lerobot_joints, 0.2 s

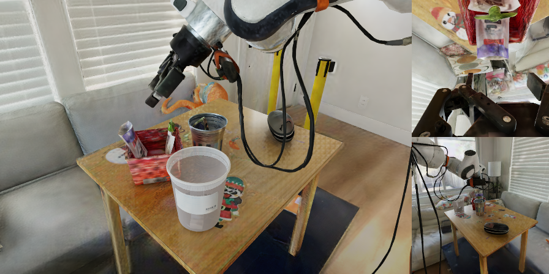R joints -15 14 31 -98 16 147 -39, 742 208 207, 52 40 -75, -65 76 -4, 80. Camera 328 590 435, 49 -70 -52, -82 -57 0
{"j1.pos": -15.4, "j2.pos": 14.2, "j3.pos": 31.1, "j4.pos": -97.7, "j5.pos": 15.9, "j6.pos": 146.9, "j7.pos": -38.5, "grip.pos": 91}

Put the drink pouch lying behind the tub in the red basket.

{"done": true}
